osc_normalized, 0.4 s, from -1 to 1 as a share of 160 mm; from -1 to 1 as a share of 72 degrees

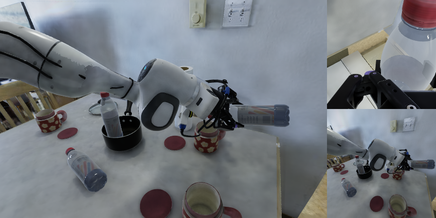R 788 -427 165, 56 -63 -54, 76 14 63, 64. Camera 283 -453 452, 74 47 -48, 50 -86 -7

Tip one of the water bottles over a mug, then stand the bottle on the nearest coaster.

[-0.015, 0.056, 0.181, 0.102, -0.003, -0.021, 0.46]
